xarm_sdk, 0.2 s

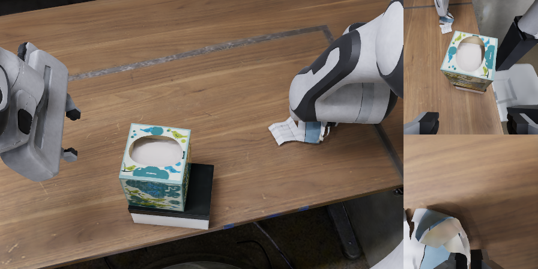R 461 -408 39, -3 1 -100, -18 -98 0, 3. L 409 126 292, -8 -41 -91, -99 17 1, 64. Camera 6 13 902, 49 -13 -86, -25 -97 0
right.set_servo_cartesian([461.4, -407.6, 38.7, -179.9, 2.0, -10.3])
right.set_gripper_position(31)
left.set_servo_cartesian([409.3, 125.9, 292.3, 179.2, -24.9, -99.6])
left.set_gripper_position(696)

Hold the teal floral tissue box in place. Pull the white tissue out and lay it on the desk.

right.set_servo_cartesian([469.7, -417.7, 34.8, -180.1, 0.1, -9.3])
right.set_gripper_position(469)
left.set_servo_cartesian([410.5, 125.8, 295.0, 179.9, -24.9, -99.7])
left.set_gripper_position(698)
